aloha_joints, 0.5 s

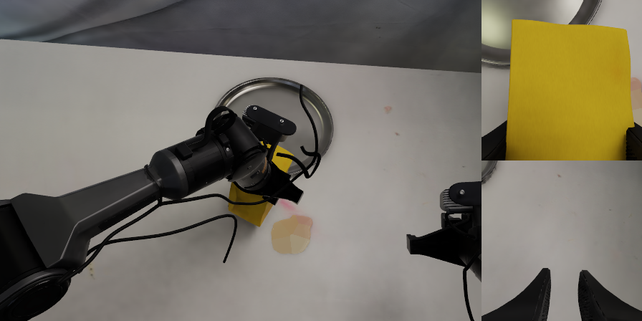R joints -9 53 -32 -1 30 -16, 258 -340 187, 68 -11 -72, 3 -98 18, 20. L joints -47 123 -100 7 55 -23, 348 -61 116, 31 -17 -94, -48 -88 0, 56. Camera 9 -47 734, 52 3 -85, 6 -100 0
[-0.828, 2.147, -1.747, 0.125, 0.956, -0.407, 0.56, -0.165, 0.932, -0.554, -0.013, 0.522, -0.274, 0.20]

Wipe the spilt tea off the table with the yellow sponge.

[-0.958, 2.264, -1.834, 0.168, 0.945, -0.550, 0.50, -0.165, 0.932, -0.554, -0.013, 0.522, -0.274, 0.20]
